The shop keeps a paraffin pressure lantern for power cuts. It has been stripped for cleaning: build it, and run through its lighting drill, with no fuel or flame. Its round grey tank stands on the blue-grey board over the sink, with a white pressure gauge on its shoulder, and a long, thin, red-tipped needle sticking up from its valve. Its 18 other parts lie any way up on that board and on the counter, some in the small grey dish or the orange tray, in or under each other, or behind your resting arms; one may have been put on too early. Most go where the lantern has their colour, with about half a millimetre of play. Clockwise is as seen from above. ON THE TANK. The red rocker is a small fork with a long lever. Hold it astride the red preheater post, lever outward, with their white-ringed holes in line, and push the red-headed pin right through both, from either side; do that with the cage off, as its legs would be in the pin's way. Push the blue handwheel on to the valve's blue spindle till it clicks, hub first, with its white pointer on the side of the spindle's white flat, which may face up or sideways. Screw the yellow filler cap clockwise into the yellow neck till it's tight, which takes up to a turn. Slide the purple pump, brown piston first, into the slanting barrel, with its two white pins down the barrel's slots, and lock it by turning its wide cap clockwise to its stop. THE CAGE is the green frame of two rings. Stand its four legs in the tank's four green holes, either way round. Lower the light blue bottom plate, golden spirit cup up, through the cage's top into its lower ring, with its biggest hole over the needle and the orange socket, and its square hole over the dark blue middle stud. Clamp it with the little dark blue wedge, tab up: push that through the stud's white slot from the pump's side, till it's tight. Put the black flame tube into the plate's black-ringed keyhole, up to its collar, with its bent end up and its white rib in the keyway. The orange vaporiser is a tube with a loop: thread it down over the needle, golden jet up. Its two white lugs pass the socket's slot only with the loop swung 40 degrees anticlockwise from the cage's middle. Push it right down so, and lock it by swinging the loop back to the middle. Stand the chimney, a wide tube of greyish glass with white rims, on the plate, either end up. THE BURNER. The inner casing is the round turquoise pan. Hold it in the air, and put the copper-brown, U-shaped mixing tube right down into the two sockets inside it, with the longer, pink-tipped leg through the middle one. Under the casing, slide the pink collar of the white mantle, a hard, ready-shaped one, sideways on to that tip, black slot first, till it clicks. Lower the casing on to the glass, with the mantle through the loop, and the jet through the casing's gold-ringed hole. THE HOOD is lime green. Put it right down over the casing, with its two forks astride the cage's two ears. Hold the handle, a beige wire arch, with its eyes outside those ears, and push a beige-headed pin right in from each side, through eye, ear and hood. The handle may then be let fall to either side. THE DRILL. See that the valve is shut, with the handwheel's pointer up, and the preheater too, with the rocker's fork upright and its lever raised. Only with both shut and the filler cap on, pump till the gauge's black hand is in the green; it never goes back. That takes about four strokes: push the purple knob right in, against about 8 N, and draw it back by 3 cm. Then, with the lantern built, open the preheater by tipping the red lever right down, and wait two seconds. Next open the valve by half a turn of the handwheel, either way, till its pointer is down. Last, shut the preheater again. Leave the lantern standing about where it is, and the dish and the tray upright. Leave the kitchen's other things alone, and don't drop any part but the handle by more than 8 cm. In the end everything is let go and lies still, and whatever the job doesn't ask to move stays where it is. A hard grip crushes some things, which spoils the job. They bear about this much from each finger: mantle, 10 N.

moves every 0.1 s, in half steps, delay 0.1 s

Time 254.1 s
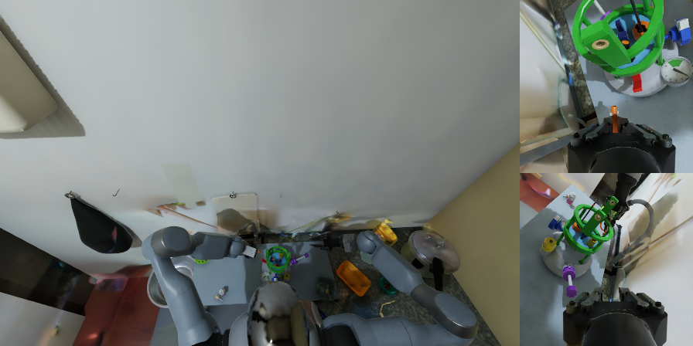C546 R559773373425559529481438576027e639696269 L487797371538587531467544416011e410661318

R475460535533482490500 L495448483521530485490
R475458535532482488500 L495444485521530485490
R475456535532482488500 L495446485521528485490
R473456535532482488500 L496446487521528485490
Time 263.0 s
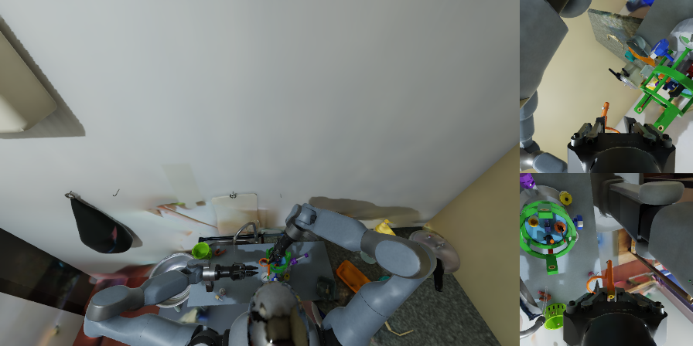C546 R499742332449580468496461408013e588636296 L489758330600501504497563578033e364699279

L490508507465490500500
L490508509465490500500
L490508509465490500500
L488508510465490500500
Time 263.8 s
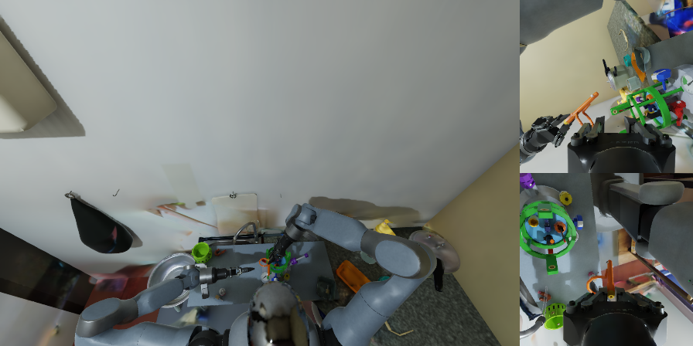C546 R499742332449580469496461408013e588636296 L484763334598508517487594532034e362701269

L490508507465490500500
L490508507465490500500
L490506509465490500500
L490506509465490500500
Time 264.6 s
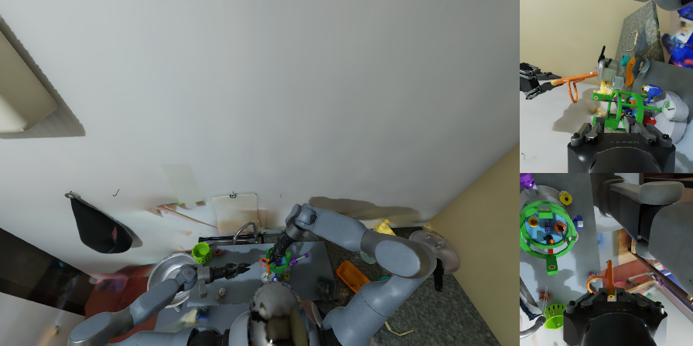C546 R499742332449580469496461408013e588636296 L478768338594522524485595472034e361704259

L492508509465490500500
L490508507465492502500
L490506509465492502500
L489508512465490500500
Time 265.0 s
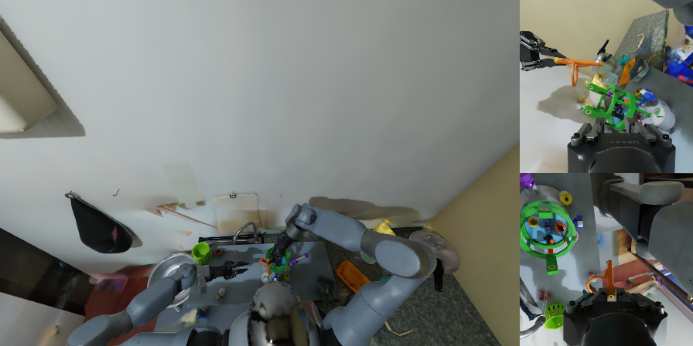C546 R499742332449580469496461408013e588636296 L477770340593528524487585449034e361704258

L487512512465490502500
L486512510465490502500
L487510512465490502500
L485512513465490502500
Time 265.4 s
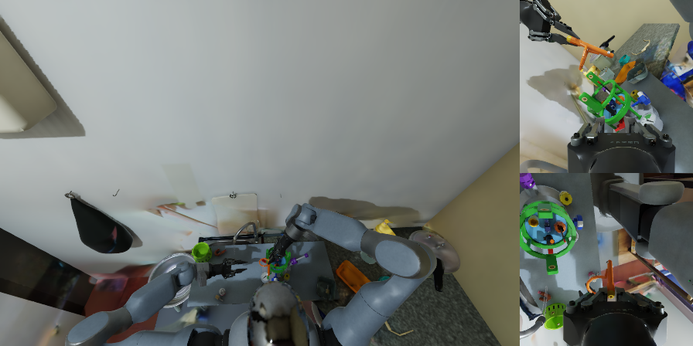C546 R499742332449580469496461408013e588636296 L475772341591535522492568427034e361701260

L485514513465490502500
L485514513463488503500
L485514513463490503500e506478525
L484512511465490502500e508480527
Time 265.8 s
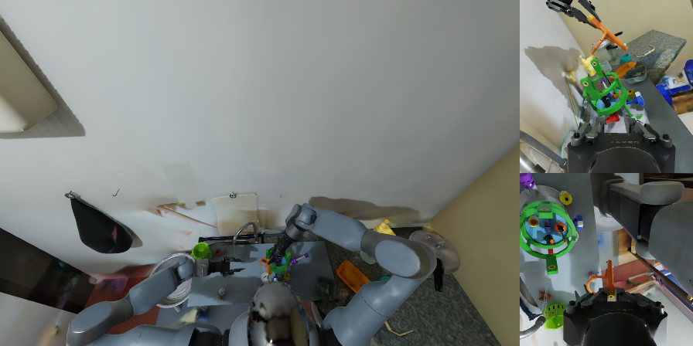C546 R499742332449580469496461408013e588636296 L472775343589541519498545411034e362695266

L484516511463490503500
L486516508466492504500
L488514510474492504500
L490512507477492501500
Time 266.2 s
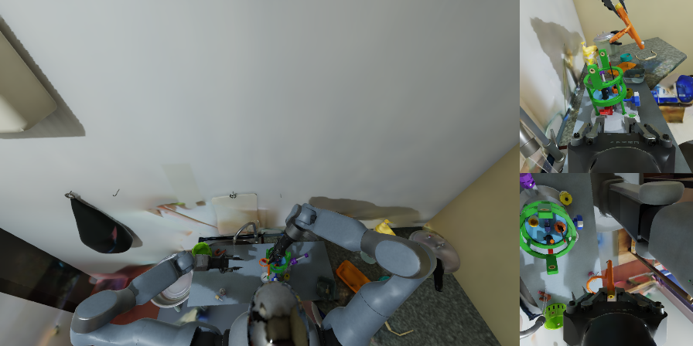C546 R499742332449580469496461408013e588636296 L470777345587546514503522403034e364689273

L491510505477494501500
L490512507478494503500
L492512507478494503500
L493508504484496501500
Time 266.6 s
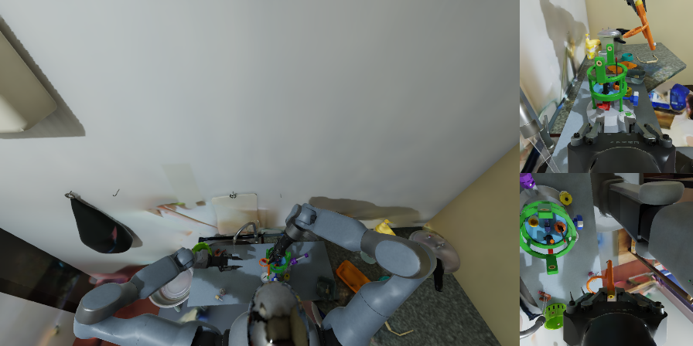C546 R499742332449580469496461408013e588636296 L468779347587549509509504400034e366686277

L497506503494498500500
L498504501
hold
hold
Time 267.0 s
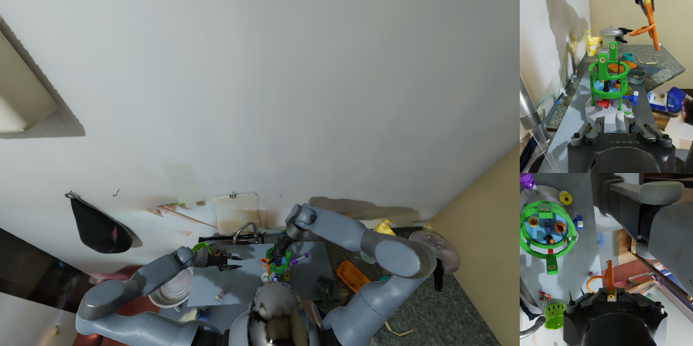C546 R499742332449580469496461408013e587636295 L468779347587549508509501400034e367686279

hold
R506508507508502498490e496492487
R522526525524508495490e483472457
R544536541539516492490e466452422
R559530551547524490490e460448401
R561514549544526493490e462458403
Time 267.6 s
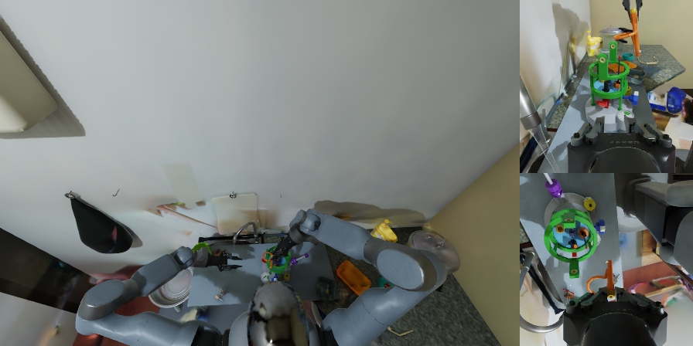C546 R505747341450586492486482402013e584631286 L468779347587549509509501400034e367686279

R545504530529518498490e473474431
R523504508510506499490e487490471
R508502498
hold
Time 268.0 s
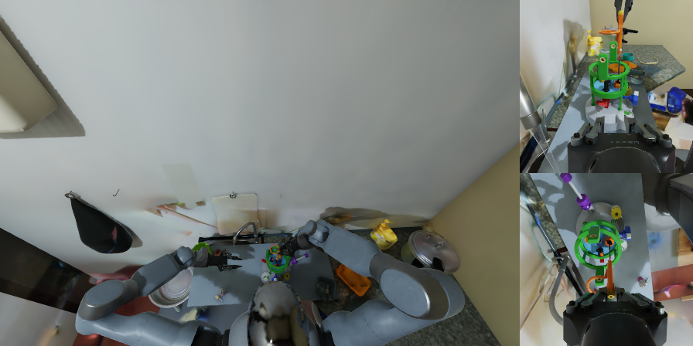C546 R512748347451587512476500403013e579626274 L468779347587549509509501400034e367686279

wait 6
R500504500
R500508500
R500512500
R499514498
R499518498e515508516
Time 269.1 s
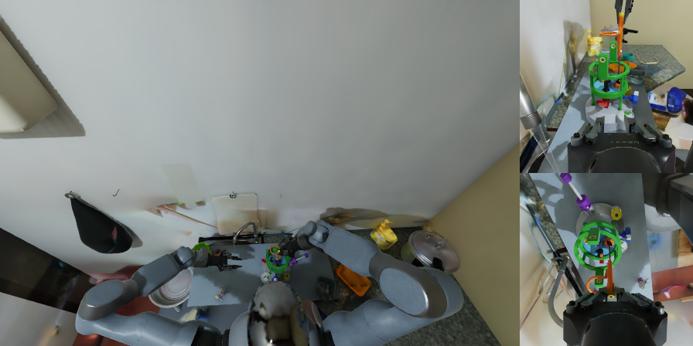C546 R512749346451587512477500403013e579626275 L468779347587549509509501400034e367686279

R500522500e518510520
R500536500
R500550500
R499554498
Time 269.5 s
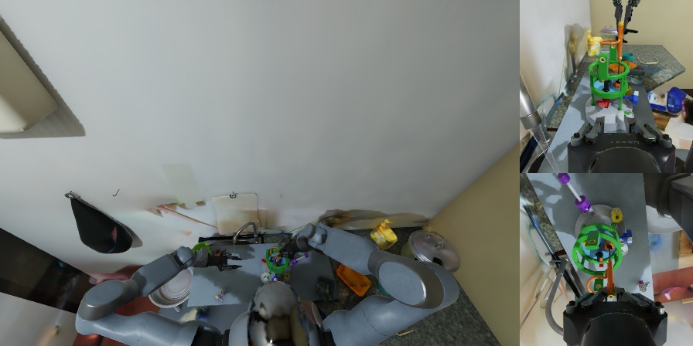C546 R512755346452587512477500403013e581627280 L468779347587549509509501400034e367686279

R499546498
R499536498
R500522500
R500518500
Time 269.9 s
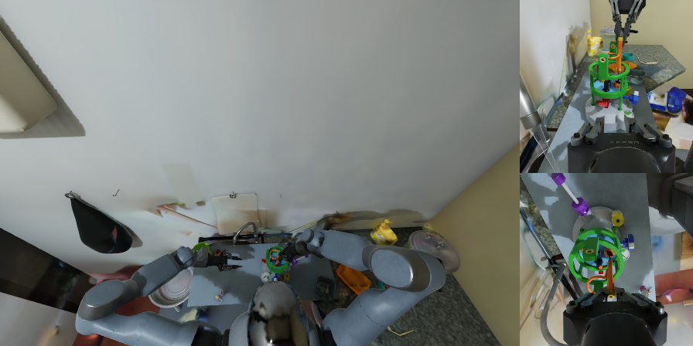C546 R512763346451587512477500403013e581629287 L468779347587549509509501400034e367686279

R500518500e512510517
R502520499e512510517
R500516500
R500512500
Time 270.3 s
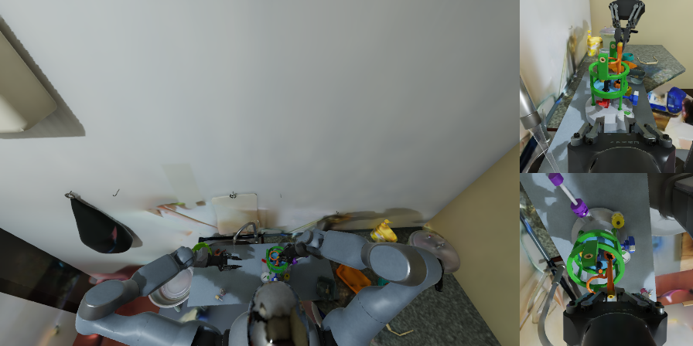C546 R512766346451587511477500403013e582631290 L468779347587549509509501400034e367686279

R500512500
R500512500
R500512500
R500510500
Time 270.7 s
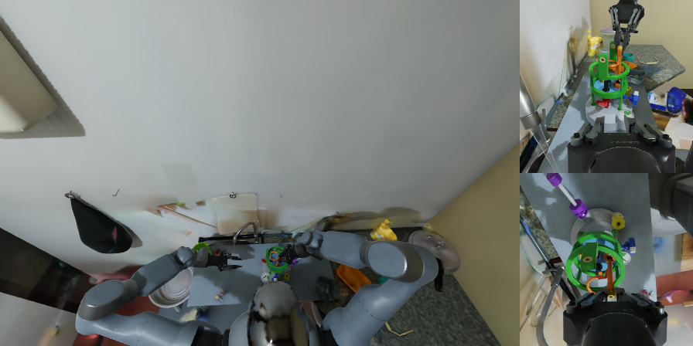C546 R512769346451587511477500403013e582632292 L468779347587549509509501400034e367686279

R500506500
hold
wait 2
R500506500
R500508500
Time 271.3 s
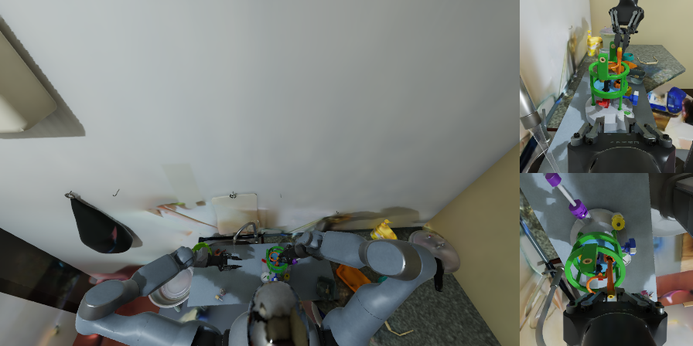C546 R512770346451587511477500403013e581632293 L468779347587549509509501400034e367686279

R500510500
R500512500
R502514499
R502514499
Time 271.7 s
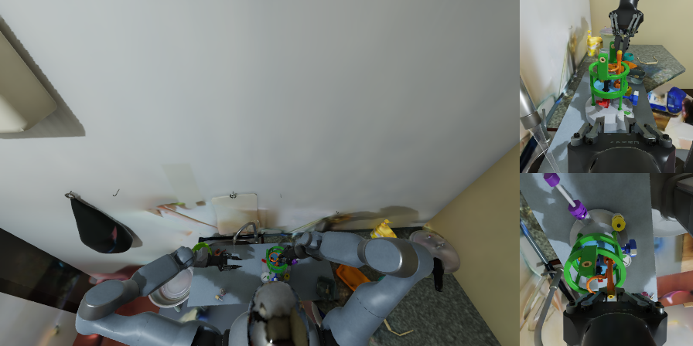C546 R512772346451587511477500403013e581633295 L468779347587549509509501400034e367686279

R500514500
R500514500
R500508500
R500506500
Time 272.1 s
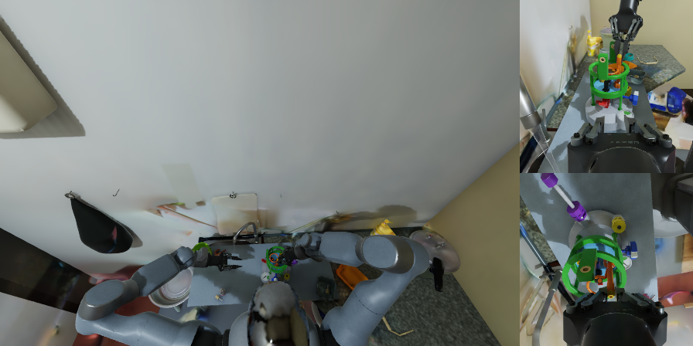C546 R512774346451587511477500403013e581634298 L468779347587549509509501400034e367686279

R500508500
R500508500
R500510500
R500510500e509508510
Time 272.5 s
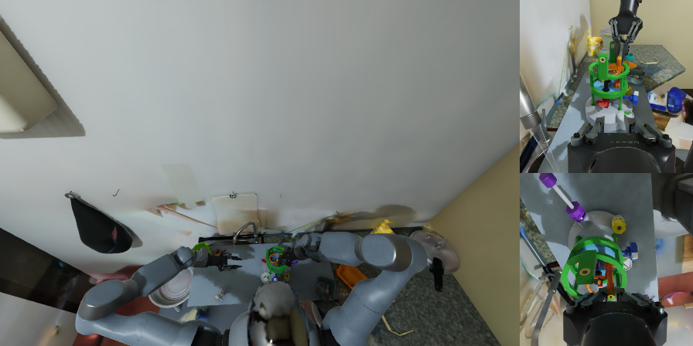C546 R512776346451587511477500403013e581635299 L468779347587549509509501400034e367686279

R502508499e511508507
hold
hold
hold
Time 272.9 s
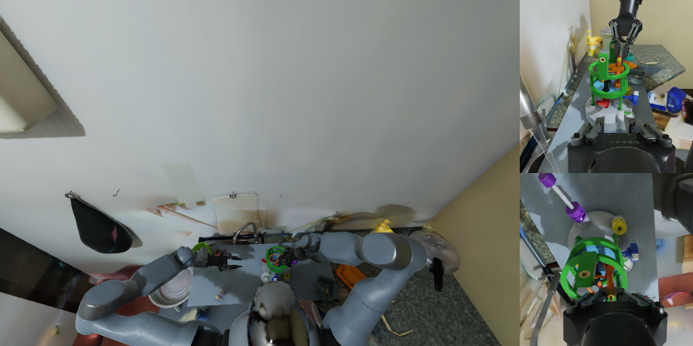C546 R512777346451587511477500403013e582635300 L468779347587549509509501400034e367686279

hold
R500502500500516500490
R501502502500532500490
R502502499499536498490
R502502499499534498490
R502502499502534499490
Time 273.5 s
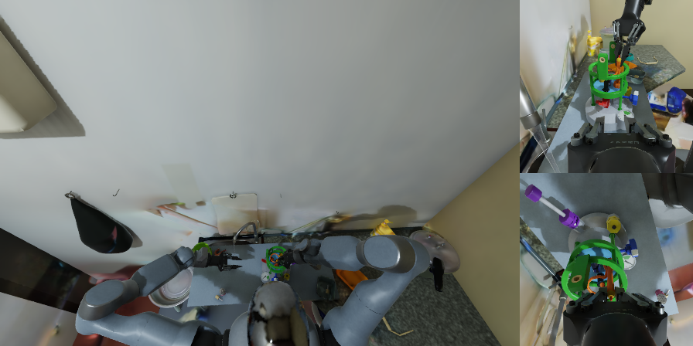C546 R512777347455587521456499410013e582635298 L468779347587549509509501400034e367686279

R502502499502534499490
R502502499499534498490
R502502499499534498490
R502502499499534498490
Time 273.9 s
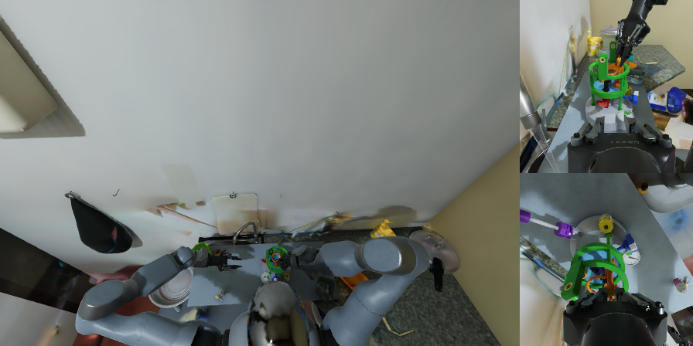C546 R512777347462587532434500425013e580634297 L468779347587549509509501400034e367686279

R502502499500534500490
R502502499502532499490e498508515
R502502499501528498490e501510518
R501502498500516500490
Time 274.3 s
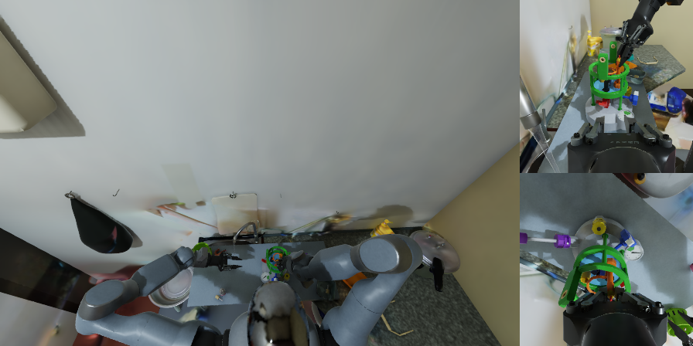C546 R513777347472587541418500443013e578634299 L468779347587549509509501400034e367686279

hold
hold
hold
hold
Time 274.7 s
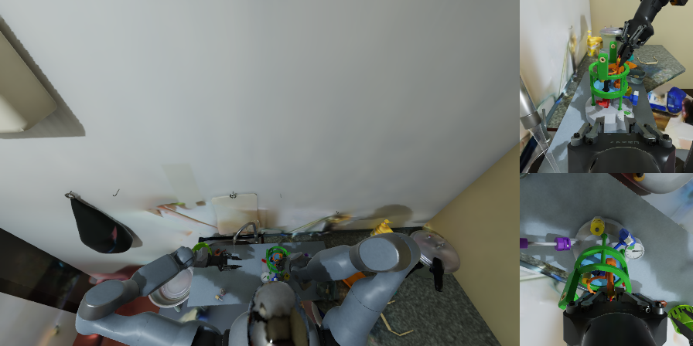C546 R513777347473586543416500447013e579635300 L468779347587549509509501400034e367686279

R500502500
hold
R500500500500500500514
R500500500500500500509
R500500500500498500506
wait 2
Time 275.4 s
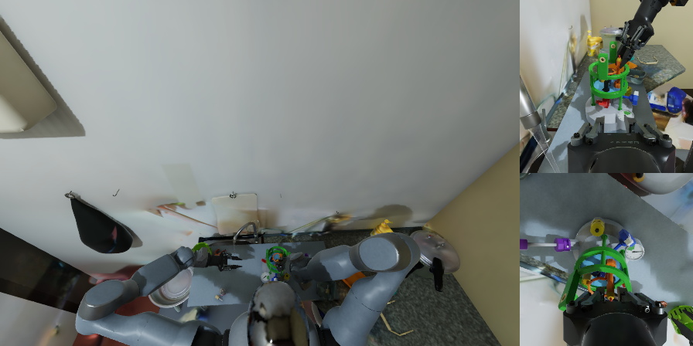C546 R513777347473587542416500446021e579634299 L468779347587549509509501400034e367686279

hold
R500476500
R500452500
R498436501
R498434501
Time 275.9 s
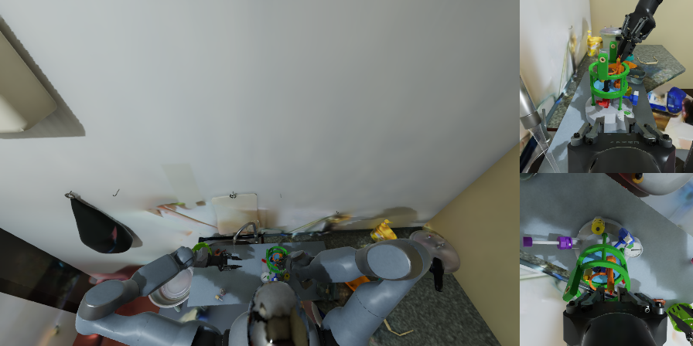C546 R513771346473587542416500446021e582632294 L468779347587549509509501400034e367686279

R496458501
R497484505
hold
hold
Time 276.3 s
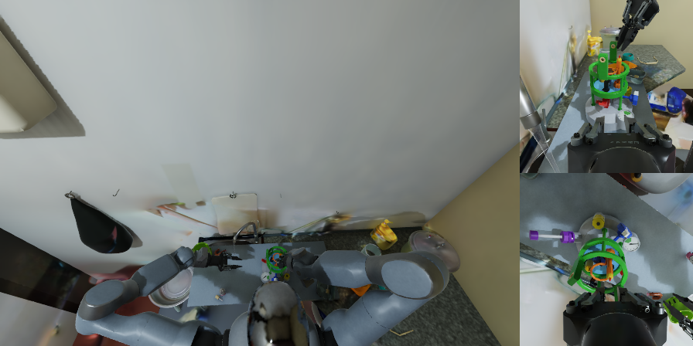C546 R513765346473586542416500446021e585631286 L468779347587549509509501400034e367686279

R500498508500502500500e497500503
R503498532499506504500e503504511
R513500565497512511500e511514524
R532506599494518516500e523524535
R561514626494522516500e527532542
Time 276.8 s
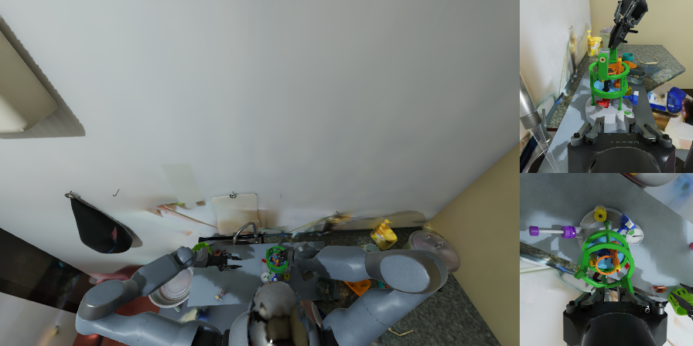C546 R515765355470586542413494451021e587633289 L468779347587549509509501400034e367686279

R600526645494528516500e533538547
R644544647495532512500e536544550
R694566638494532508500e540552551
R734584611492532502500e540558549
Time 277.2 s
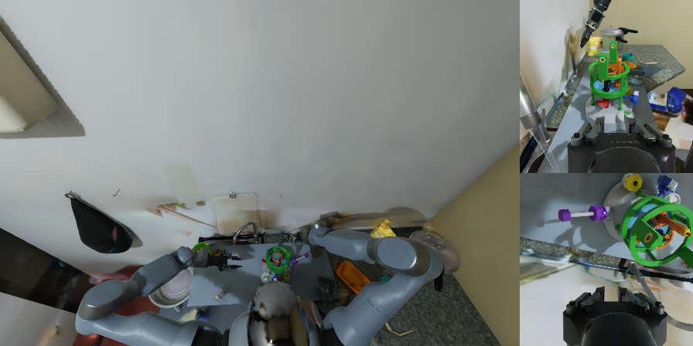C546 R537771382469584544407483468021e593641298 L468779347587549509509501400034e367686279

R774598578490532495500e541560546
R791604536486528488500e539562540
R799600496484526482500e538562535
R789586461484522480500e534560529
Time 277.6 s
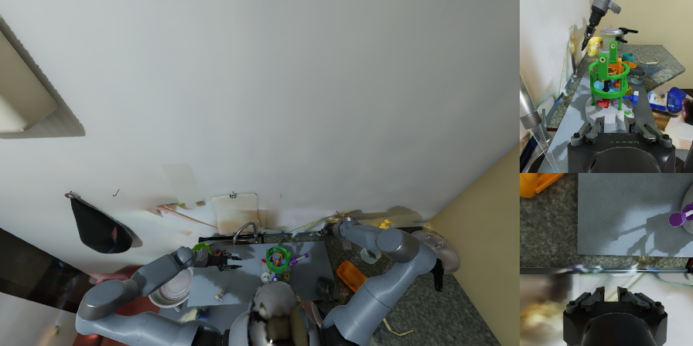C546 R590791393481589541402484488021e602653307 L468779347587549509509501400034e367686279

R768572432482518480500e532556522
R735554419482514480500e528550517
R691534421484510482500e521540513
R639520435488506487500e515530508
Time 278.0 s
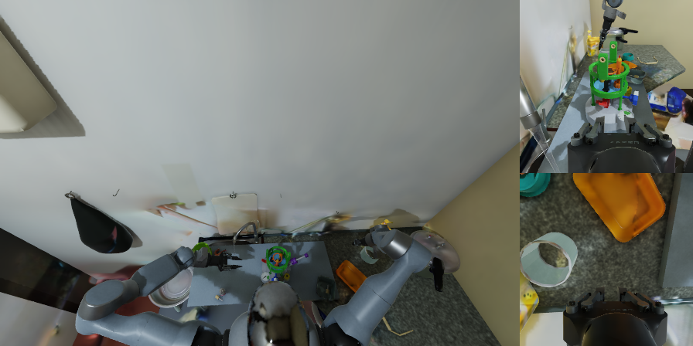C546 R640805379496595531400496501021e608663311 L468779347587549509509501400034e367686279

R582508461491504492500e510518505
R533502484496502495500e503508503
R506500500
hold
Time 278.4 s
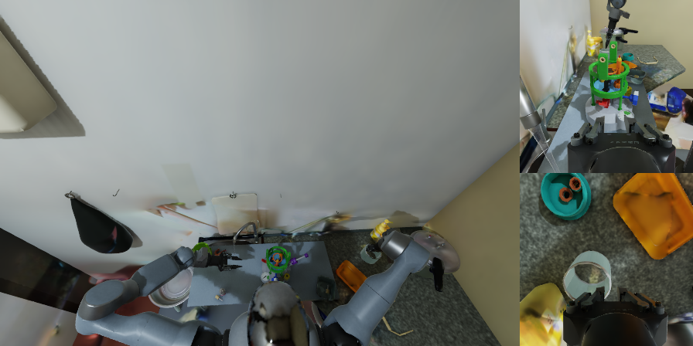C546 R655807372502597526400501503021e610667312 L468779347587549509509501400034e367686279

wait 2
R501516504499496502500
R500532508
R502534508501496502500
R502526508
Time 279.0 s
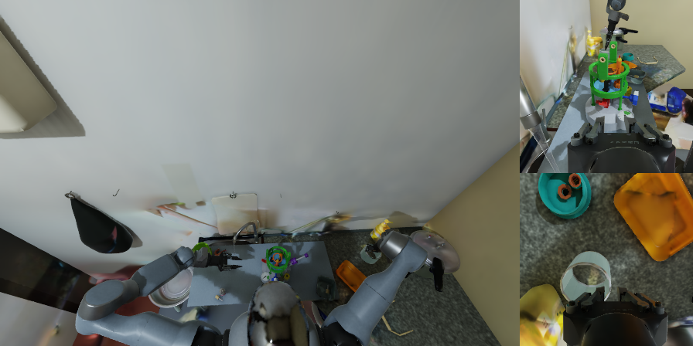C546 R655811373500597525400500501021e610670313 L468779347587549509509501400034e367686279

R504520505
R499518504
R499510502
R501508502
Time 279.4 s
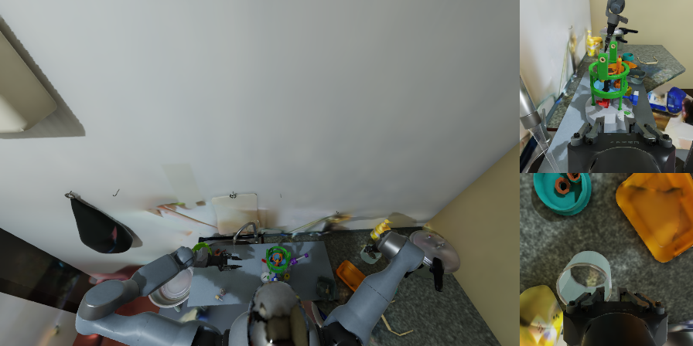C546 R655815374500597526400500500021e611673315 L468779347587549509509501400034e367686279

R501510504
R501512502
R501510502
R501510504
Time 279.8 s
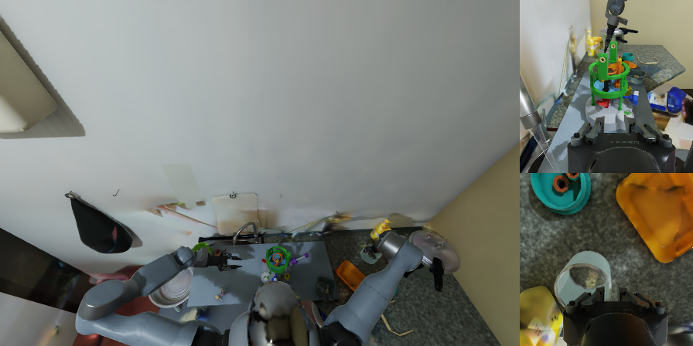C546 R655817374500597526400500500021e612675315 L468779347587549509509501400034e367686279

R501508504
R502504501500500500479
R502502499500500500479
R500502500500500500488
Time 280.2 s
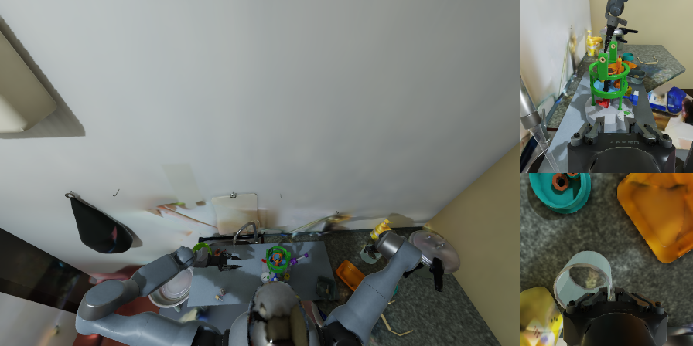C546 R655818375500597526400500500008e612676316 L468779347587549509509501400034e367686279

hold
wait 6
R498472499
R493444498
R463428494500484500497
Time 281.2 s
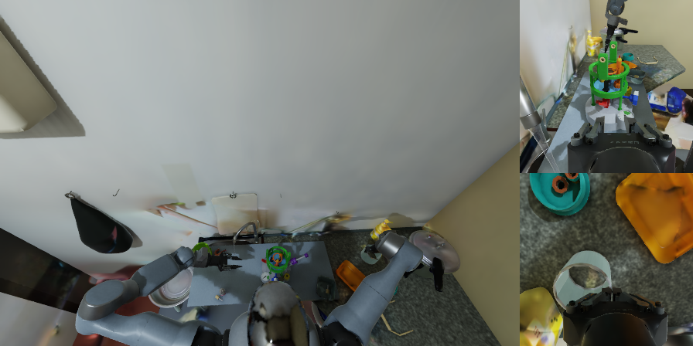C546 R655815374500597525400500500004e611673315 L468779347587549509509501400034e367686279

R428428490500470500497
R409432481500466500497
R406434478501464502497
R405436476501464502497
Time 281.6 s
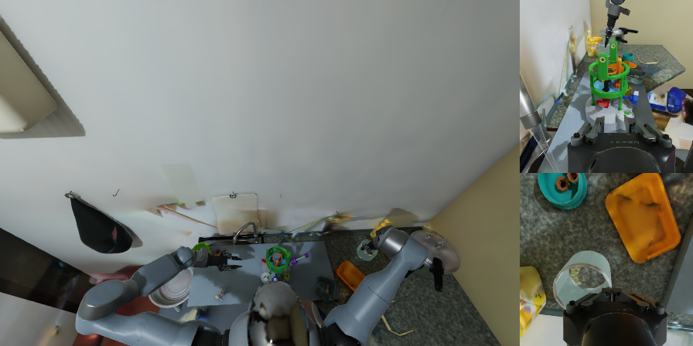C546 R641801372495597525402500480004e604659311 L468779347587549509509501400034e367686279

R407436476500464500497
R406434478500464500497
R408434478500466500497
R409434475501464502497
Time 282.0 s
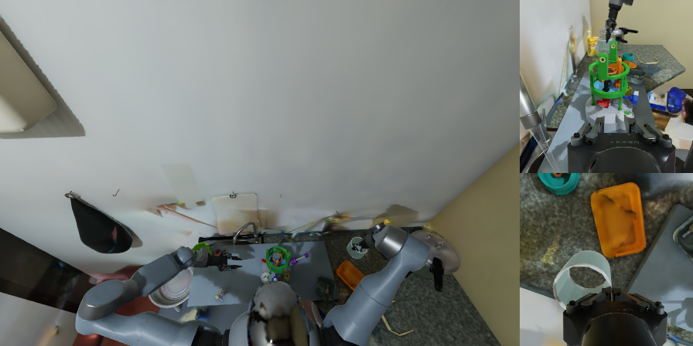C546 R622789367489597522411500454004e594646306 L468779347587549509509501400034e367686279

R407434476501464502497
R410434477500466500497
R406434480502464499497
R406434480502462499497
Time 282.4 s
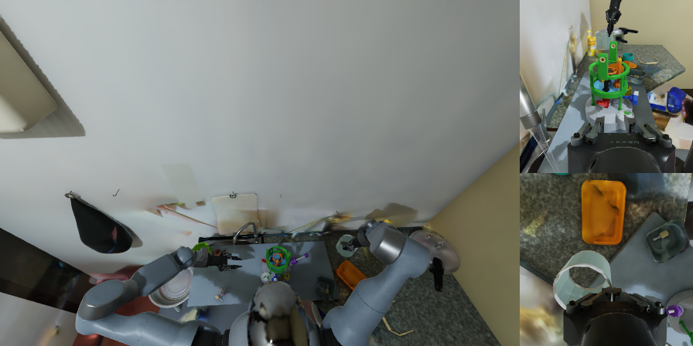C546 R601774362482597518428500430004e582634297 L468779347587549509509501400034e367686279

R408434478500464500497
R408434480500464500497
R411434481502464501497e484470432
R411434481502464501497e499476427
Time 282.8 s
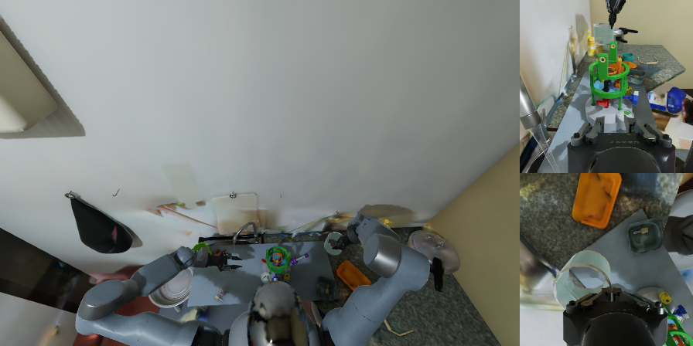C546 R582761357478597512449499414004e573627287 L468779347587549509509501400034e367686279

R406432480502464501497
R406432480502462499497
R411434481502462499497e502490445
R411438481502464499497e522496447
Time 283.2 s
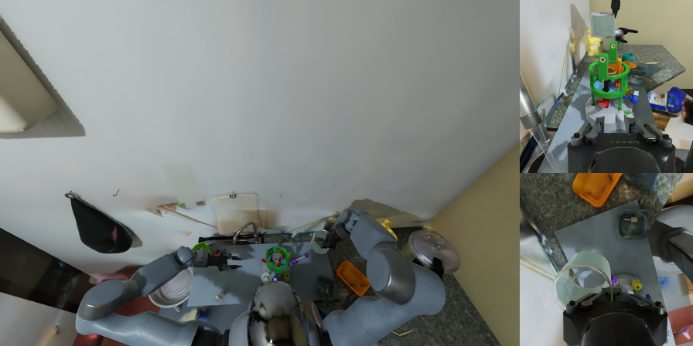C546 R563749352475597505474499403004e570623276 L468779347587549509509501400034e367686279

R407436482502464501497
R418454483502466499497
R429470488502470499497e517502488
R442478486500476500497e532508497
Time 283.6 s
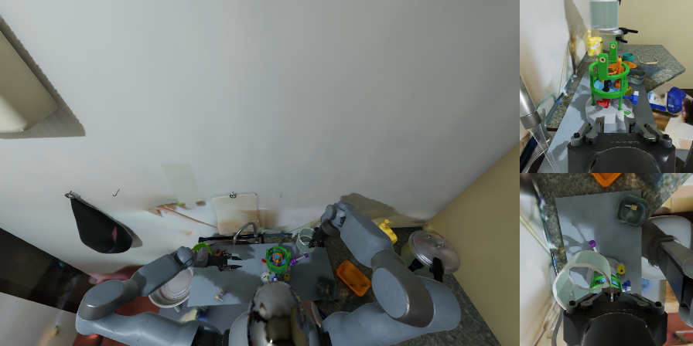C546 R547740349474597500496499400004e572623270 L468779347587549509509501400034e367686279

R436486488502476501497
R433496487502472499497
R441502484500474500497e510506518
R445506485500478500497e518508524
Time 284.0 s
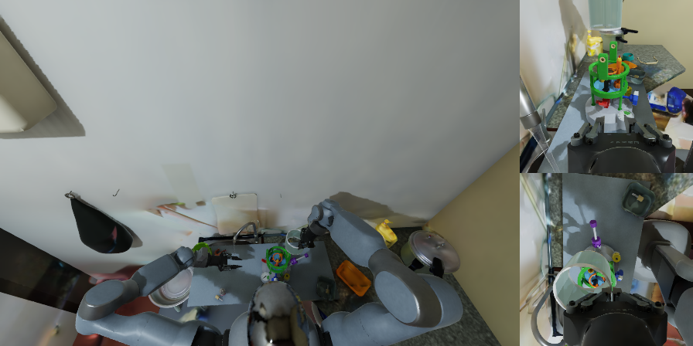C546 R534738346474596496514500401004e574623272 L468779347587549509509501400034e367686279

R446506487500480500497
R453508489500480500497
R464506492500484500497e509506522
R480502496502492499497e520510517
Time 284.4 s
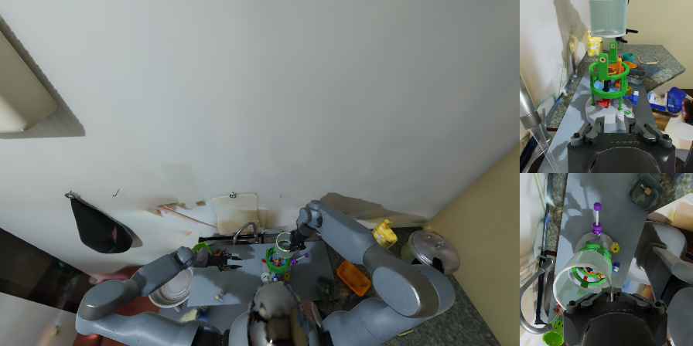C546 R524740343475596492529499404004e575624276 L468779347587549509509501400034e367686279

R483506499500494500497
R487512498
R489514499500496500497
R491510498502496499497e517508514
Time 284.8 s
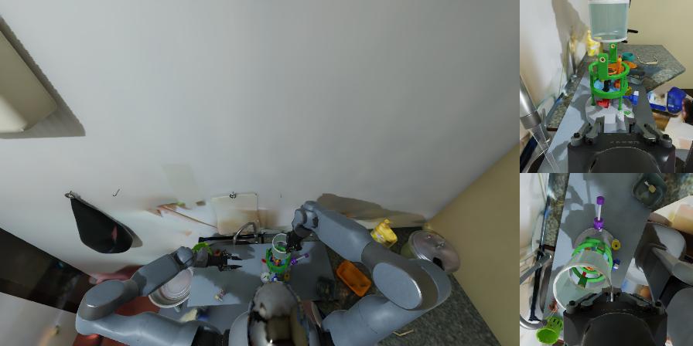C546 R521742343475596491533499405004e577626279 L468779347587549509509501400034e367686279

R493508496500496500497e519510513
R491506497500496500497
R493506498
R493506498500496500497
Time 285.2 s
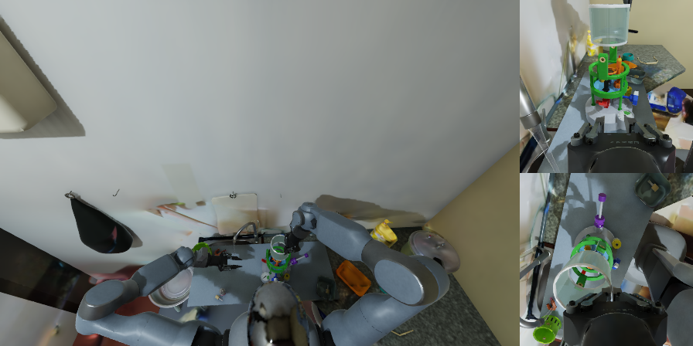C546 R519744342475596490535500406004e579627282 L468779347587549509509501400034e367686279

R493506498e512508513
R496504501e513506509
hold
hold
